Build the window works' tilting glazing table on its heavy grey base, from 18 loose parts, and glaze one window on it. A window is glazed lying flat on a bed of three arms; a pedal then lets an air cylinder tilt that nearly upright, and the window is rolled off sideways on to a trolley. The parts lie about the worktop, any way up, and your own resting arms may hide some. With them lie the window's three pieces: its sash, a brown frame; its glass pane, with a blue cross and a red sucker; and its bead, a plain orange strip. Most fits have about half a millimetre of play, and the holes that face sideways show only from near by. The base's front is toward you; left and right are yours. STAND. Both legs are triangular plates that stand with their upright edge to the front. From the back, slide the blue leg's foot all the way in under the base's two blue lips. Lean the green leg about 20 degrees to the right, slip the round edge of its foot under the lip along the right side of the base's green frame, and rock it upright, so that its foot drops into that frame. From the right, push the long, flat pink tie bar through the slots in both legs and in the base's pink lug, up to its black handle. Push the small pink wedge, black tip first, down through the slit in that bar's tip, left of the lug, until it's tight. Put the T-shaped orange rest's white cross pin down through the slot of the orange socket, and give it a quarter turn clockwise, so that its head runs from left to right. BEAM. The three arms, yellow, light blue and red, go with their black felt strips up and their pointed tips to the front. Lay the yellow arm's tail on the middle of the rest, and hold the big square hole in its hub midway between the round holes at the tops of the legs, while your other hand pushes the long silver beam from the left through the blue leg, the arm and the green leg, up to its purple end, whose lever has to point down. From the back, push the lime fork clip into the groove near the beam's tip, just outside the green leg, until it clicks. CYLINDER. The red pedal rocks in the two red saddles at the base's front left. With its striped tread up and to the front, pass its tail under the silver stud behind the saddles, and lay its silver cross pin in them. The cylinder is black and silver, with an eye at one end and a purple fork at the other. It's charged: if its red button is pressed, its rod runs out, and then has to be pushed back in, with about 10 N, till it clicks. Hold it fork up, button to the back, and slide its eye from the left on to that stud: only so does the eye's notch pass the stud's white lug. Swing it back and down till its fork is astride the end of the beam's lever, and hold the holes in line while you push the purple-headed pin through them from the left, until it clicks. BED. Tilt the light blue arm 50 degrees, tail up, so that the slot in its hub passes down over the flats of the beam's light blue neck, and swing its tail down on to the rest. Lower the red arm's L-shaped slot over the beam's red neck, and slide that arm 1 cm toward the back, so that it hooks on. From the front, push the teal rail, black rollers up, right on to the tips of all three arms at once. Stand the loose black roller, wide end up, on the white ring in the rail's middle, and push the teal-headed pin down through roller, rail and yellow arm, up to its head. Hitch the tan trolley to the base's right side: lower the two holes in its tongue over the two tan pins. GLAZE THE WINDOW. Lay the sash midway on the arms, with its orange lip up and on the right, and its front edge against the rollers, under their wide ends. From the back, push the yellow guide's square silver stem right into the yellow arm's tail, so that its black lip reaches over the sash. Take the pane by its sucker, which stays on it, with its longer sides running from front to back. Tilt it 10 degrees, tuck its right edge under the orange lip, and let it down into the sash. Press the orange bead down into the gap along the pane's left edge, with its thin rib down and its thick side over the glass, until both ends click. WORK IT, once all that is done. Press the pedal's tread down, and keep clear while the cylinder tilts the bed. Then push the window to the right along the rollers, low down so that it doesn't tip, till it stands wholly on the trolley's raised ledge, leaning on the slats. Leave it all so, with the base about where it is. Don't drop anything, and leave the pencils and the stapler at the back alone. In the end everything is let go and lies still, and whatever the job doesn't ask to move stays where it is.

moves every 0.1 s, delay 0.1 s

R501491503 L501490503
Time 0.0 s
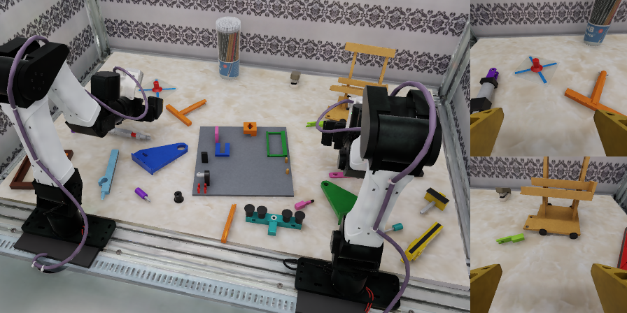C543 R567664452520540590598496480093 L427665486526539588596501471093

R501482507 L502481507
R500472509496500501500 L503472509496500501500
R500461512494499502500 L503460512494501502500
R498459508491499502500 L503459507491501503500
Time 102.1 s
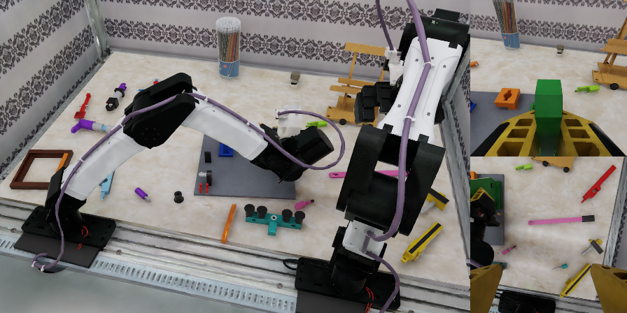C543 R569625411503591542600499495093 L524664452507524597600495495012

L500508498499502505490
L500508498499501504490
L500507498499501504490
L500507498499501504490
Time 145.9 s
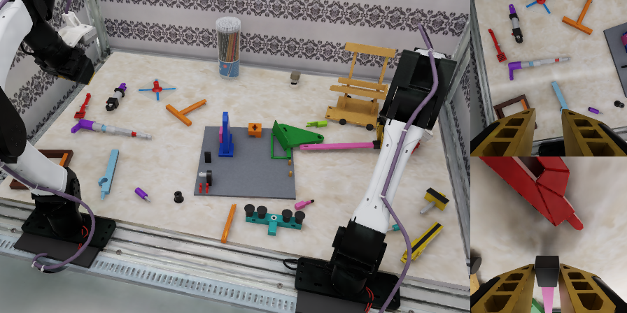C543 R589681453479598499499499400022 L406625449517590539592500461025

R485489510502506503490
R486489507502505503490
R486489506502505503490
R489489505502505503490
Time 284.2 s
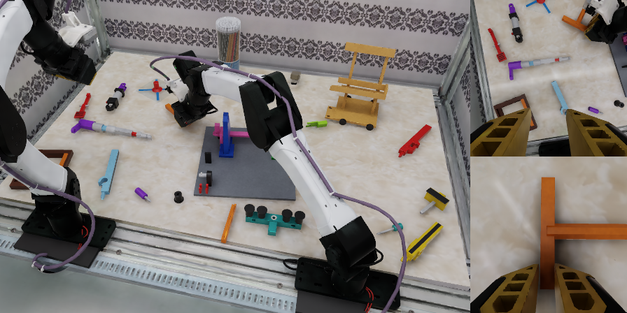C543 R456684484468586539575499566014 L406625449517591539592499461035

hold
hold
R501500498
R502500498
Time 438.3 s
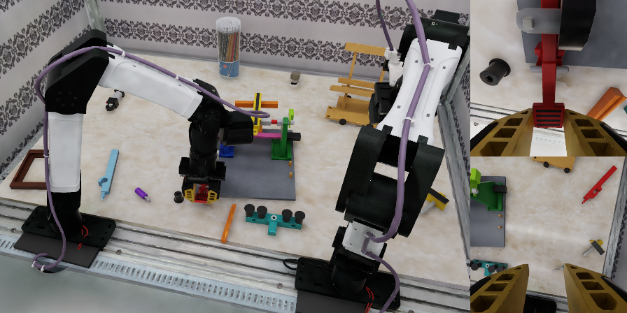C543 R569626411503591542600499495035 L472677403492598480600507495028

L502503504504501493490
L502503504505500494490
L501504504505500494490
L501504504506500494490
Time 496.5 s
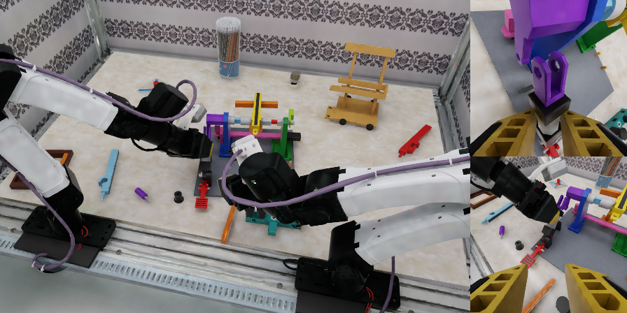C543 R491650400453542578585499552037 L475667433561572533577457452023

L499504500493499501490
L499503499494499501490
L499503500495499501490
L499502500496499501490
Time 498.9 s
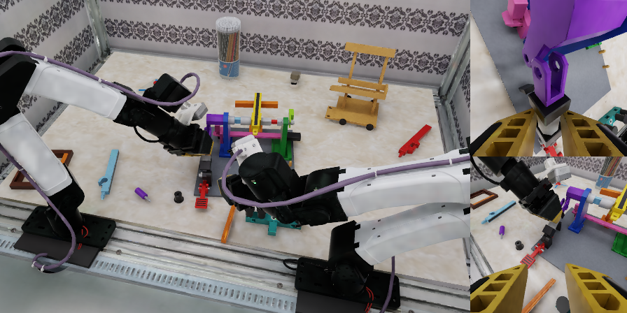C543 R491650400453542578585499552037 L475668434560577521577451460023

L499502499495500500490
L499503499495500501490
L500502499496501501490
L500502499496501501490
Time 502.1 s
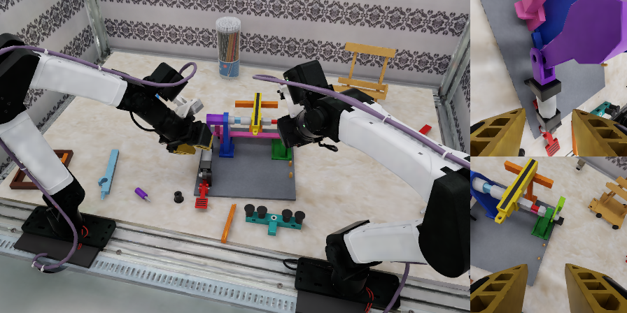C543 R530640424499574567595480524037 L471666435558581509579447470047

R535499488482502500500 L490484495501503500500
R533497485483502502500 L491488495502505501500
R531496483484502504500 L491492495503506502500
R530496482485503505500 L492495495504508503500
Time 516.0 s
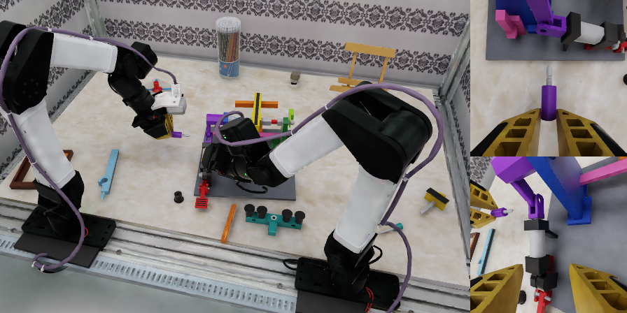C543 R481669429456558569585553509047 L451666450549587497493501400014

R490494506505501505500 L502499502
R492494504504501504500
R494494503503501504500
R494495502503501503500
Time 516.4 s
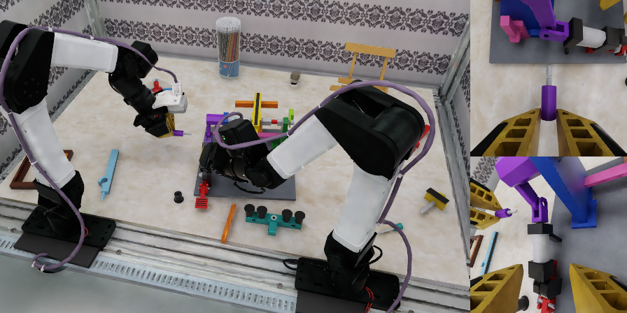C543 R480669430455556570583554510047 L452666450550586497492502400014

R495496501502501502500
R496497501
R498498501
R499498502
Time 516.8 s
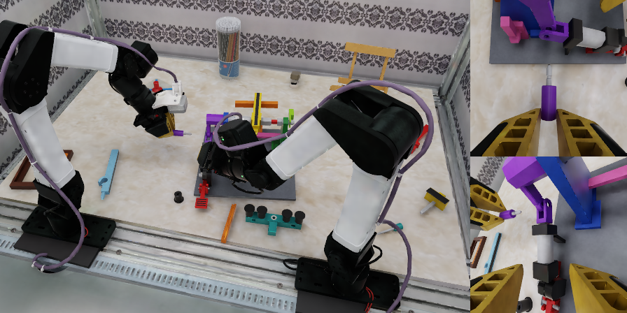C543 R479668430455554571583556510047 L452666450550586497492502400014

R499499501
hold
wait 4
R497501504502499501500
R496502508
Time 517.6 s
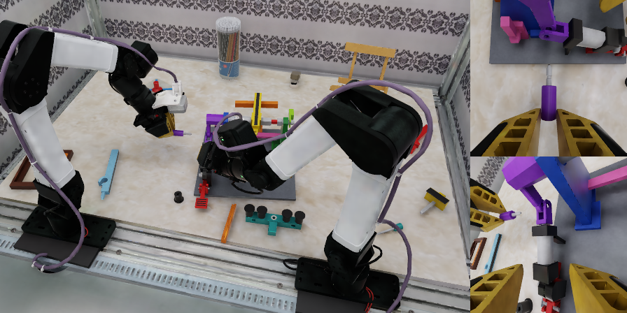C543 R479668430455554571582556510047 L452666450550586497492502400015

R494502511504499502500
R492500513505498502500
R490497513505498503500
R491496514505498502500
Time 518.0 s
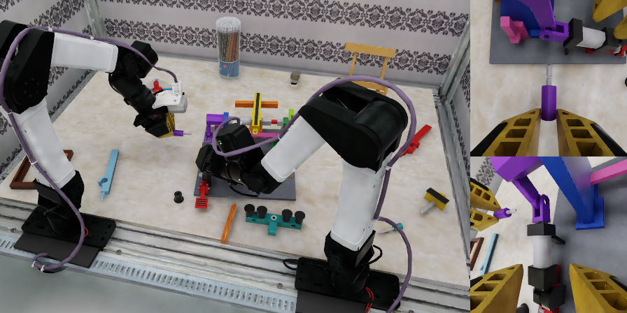C543 R477672431455553572582556511047 L452666450550586497492502400015

R492493513504498502500
R492493513504498502500
R493495512503498502500
R493496511502498501500
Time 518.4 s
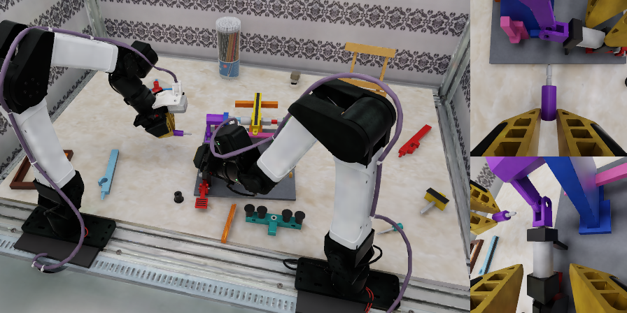C543 R476672434454551573582556512047 L452666450550586497492501400015

R494497511502498501500
R493496511502498501500
R494497509502497501500
R495496506502497501500
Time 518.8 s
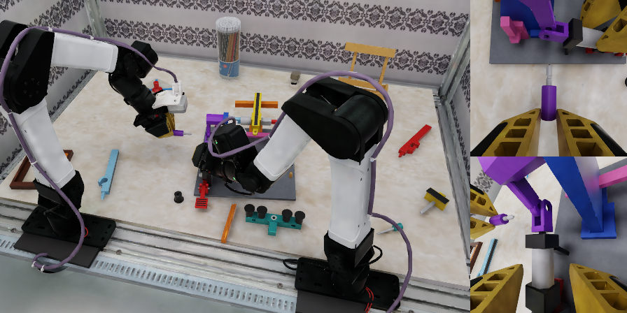C543 R475674436455551573582556511047 L452666450550586497492501400015

R496494505502497501500
R496494505502497501500
R496495504
R497495504
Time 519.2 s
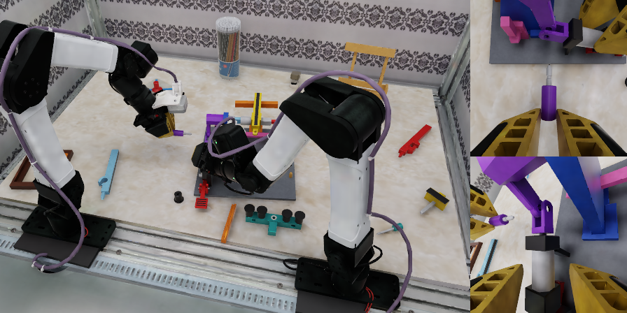C543 R475673436454550573582556512047 L452666450550586497492501400015

R497496504
R497497502
R498498501
hold
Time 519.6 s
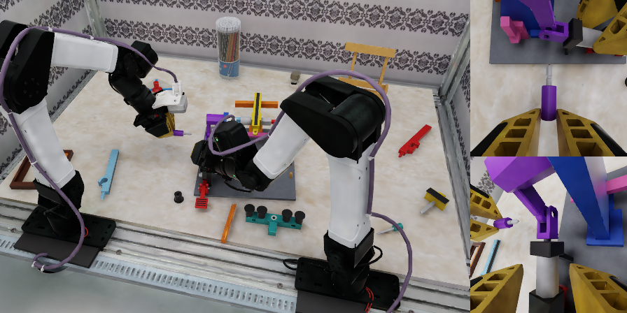C543 R474672437453549573581557514047 L452666450550586497492501400015

hold
hold
hold
R501500500499501500460
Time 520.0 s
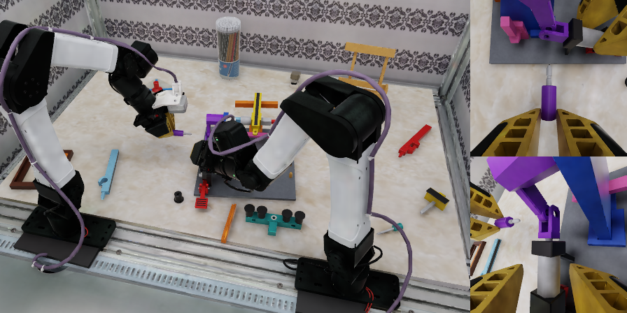C543 R474672437452549573581557515047 L452666450550586497492501400015

R501500500499501500460
R501500500499501500475
R500501500500501499478
R501501500500501499478
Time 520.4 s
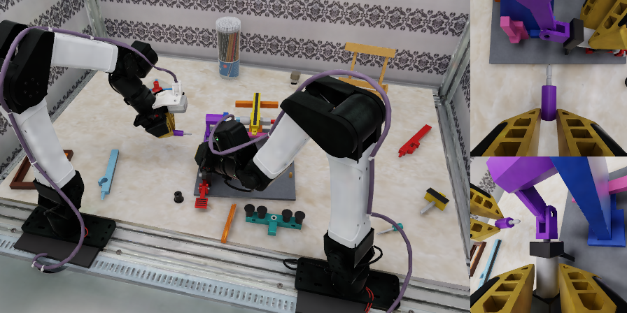C543 R474672437452549573581557515023 L452666450550586497492501400015

R501501500500501499478
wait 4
R500500499
R499500498501501498490
R500499499502501498490
R501498500504502497490
R501498500504502497490
R501497500505502497490
R501497500505502497490
R501497500505501497490
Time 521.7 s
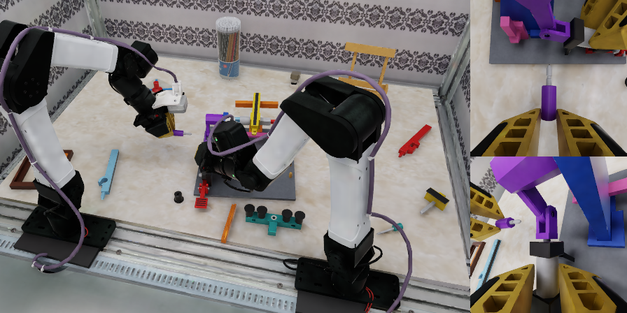C543 R474672437453549574582556515023 L452666450550586497492501400015

R501497500505501498490
R501498500504501498490
R502498500504502499490
R502498500504502499490
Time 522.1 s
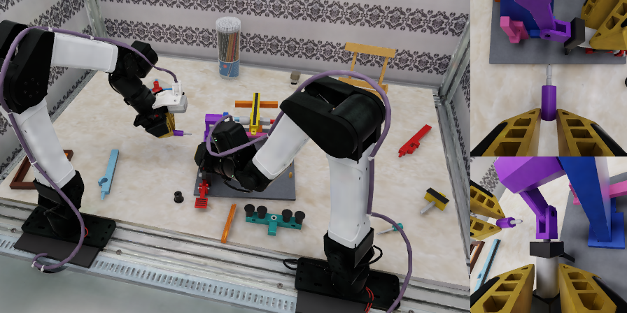C543 R474671437453548574582555516023 L452666450550586497492501400015

R502498500503502499490
R502498500503502499490
R502498500503502499490
R502498500503502499490
R502498500503502499490
R502498500503502499490
R502498500503502499490
R502498500503502499490
R502498500503502499490
R502498500503502499490 L506500500
R502498500503502499490 L511500500
R502498500503502499490 L510500501
R502498500503502499490 L512500503500500501490
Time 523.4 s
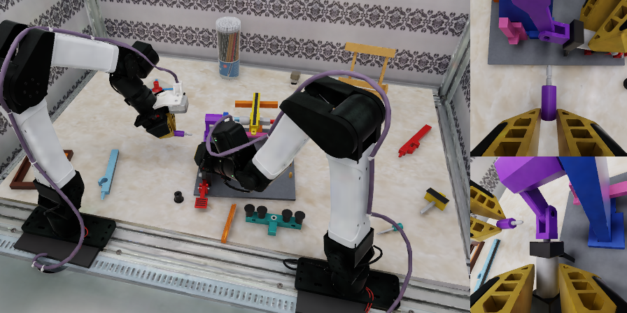C543 R474671437453548574582554516023 L453666449550586496492500400015

R502498500503502499490 L513499506
R502498500503502499490 L513498507
R502498500503502499490 L513496507503499500490
R502498500503502499490 L512496507503499499490
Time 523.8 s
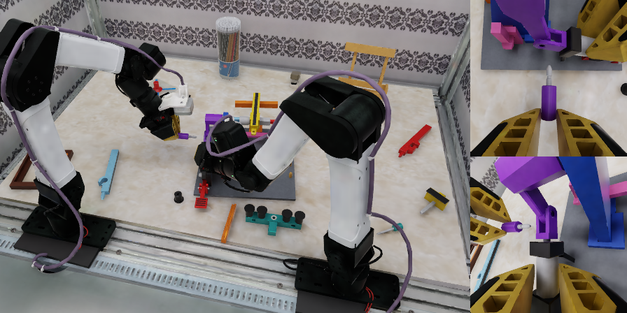C543 R474671437453548574582554516023 L456667448549587495493498400015

R502498500503502499490 L511496508503500499490
R502498500503502499490 L512496508503500499490
R502498500503502499490 L513496508504500499490
R502498500503502499490 L511496507504500499490
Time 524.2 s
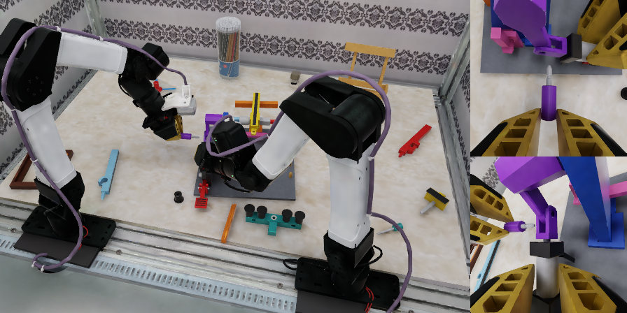C543 R474671437453548574582554516023 L458667448549587495493498400015

R502498500503502499490 L509496508504500499490
R502498500503502499490 L506496509503500499490
R502498500503502499490 L506496508503500500490
R502498500503502499490 L506496508503500500490
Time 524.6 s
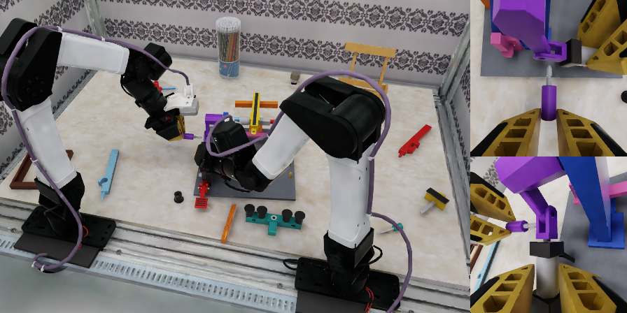C543 R474671437453548574582554516023 L459667448549587495493498400015

R502498500503502499490 L505496507503500500490
R502498500503502499490 L504497506
R502498500503502499490 L502499504
R502498500503502499490 L502499502
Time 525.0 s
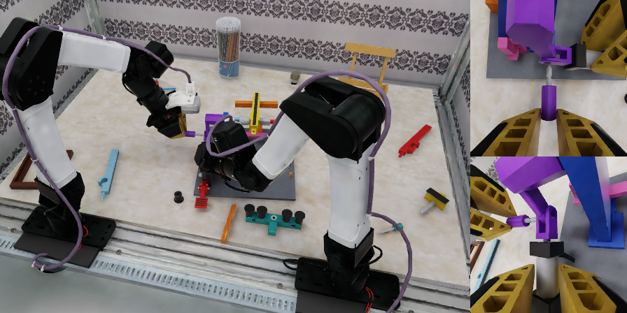C543 R474671437453548574582554516023 L460666450549587497493500400015

R502498500503502499490 L501500501
R502498500503502499490
R502498500503502499490
R502498500503502499490
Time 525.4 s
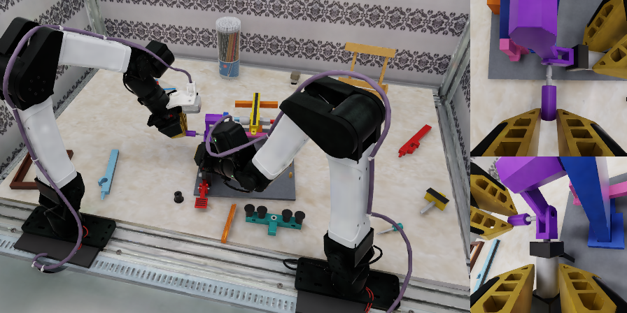C543 R474671437454548574583554516023 L460666450549587497493501400015

R501498500503501500490
R501498500
R501498500 L500500500500500498490
R502499500
R502499500 L499500500500501496490
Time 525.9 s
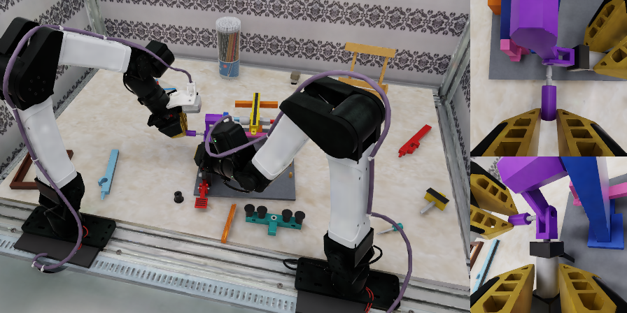C543 R474671437454548575583554517023 L460666450550587498493502400015

R501498500 L499501498499501496490
L500501497499501495490
L499502496498501494490
L499502496498501494490
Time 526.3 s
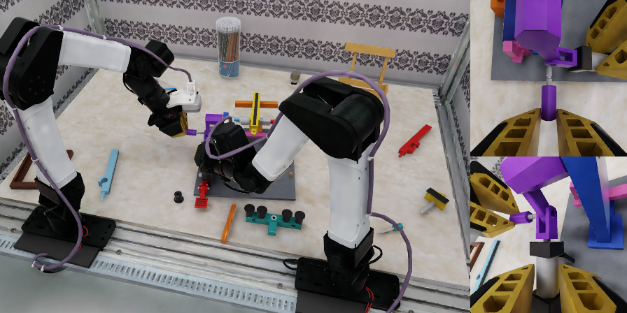C543 R474671437454547576583553517023 L460666451551586498494502400015

L499502495498502494490
L499502494499502495490
L498502494499502496490
L498502494499502497490
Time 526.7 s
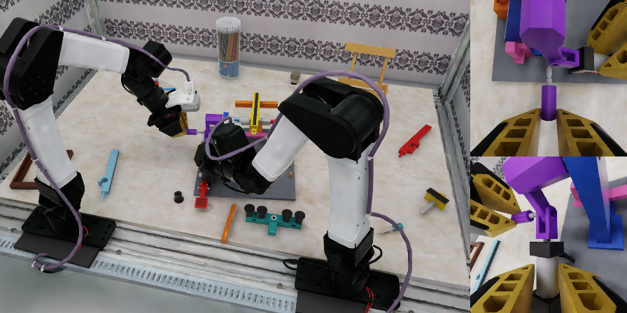C543 R474671437454546576583553518023 L460666451553585498494501400015

L498501494499502497490
L498501495499502498490
L499499497
L499498499
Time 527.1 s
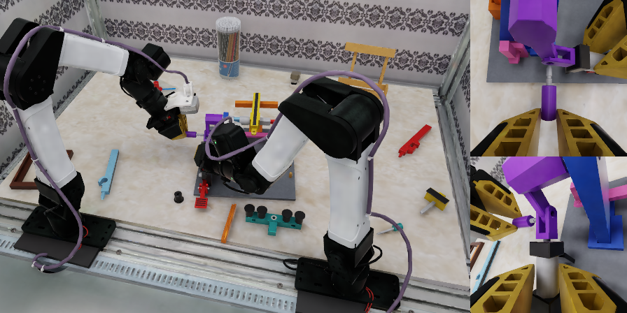C543 R474671437454546576583553518023 L460667450555583496492500400015

L499498499
L499498499
L499498500
L499498500
hold
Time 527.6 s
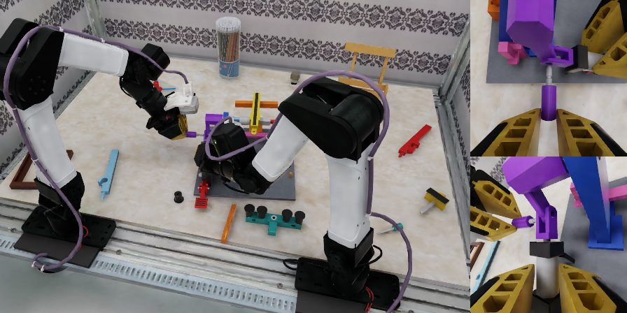C543 R474671437454546576583553518023 L460667450555583496492500400015

hold
hold
hold
hold
R501500501
R502500501498500500490
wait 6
L500500500
L500499500501499500490
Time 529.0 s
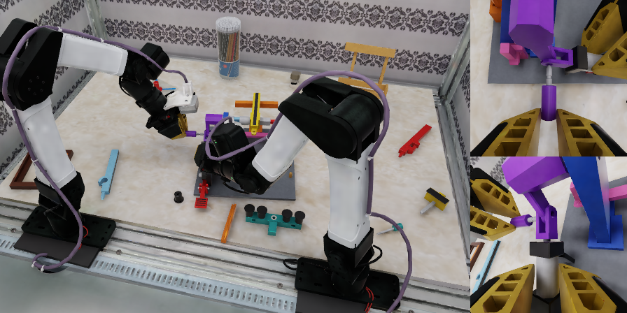C543 R474671437454547576583554517023 L460666450556583496492501400015

L500499500502499500490
L500499500503499501490
L500499499
hold
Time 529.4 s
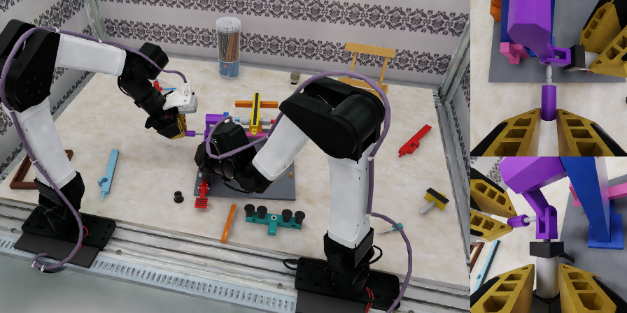C543 R474671437454547575583554517023 L459666449555583498492502400015

hold
L502500500
L502501499
L502500499
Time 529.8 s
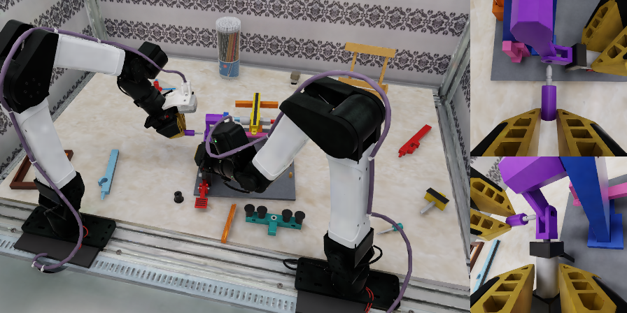C543 R474671437454548575583554517023 L459665450555584498493503400014

L504500500
L506499501
L507499501
L508500502
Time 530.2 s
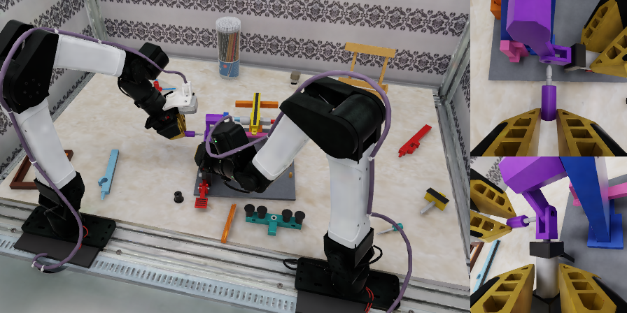C543 R474671437454548575583554517023 L460666449554584498494502400014

L509500503502500498490
L510500504
L508500503
L505501502
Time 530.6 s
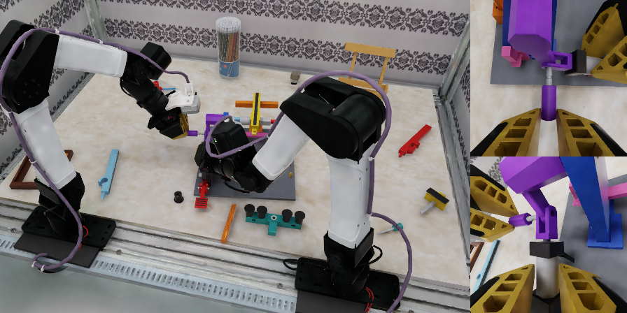C543 R474671437454548575583554517023 L461665449555584500494504400014

L504501502
L504501502
L504501501
L504501501
L504501501
L503501501
L503501501
L503501501
L503501501
L503501501
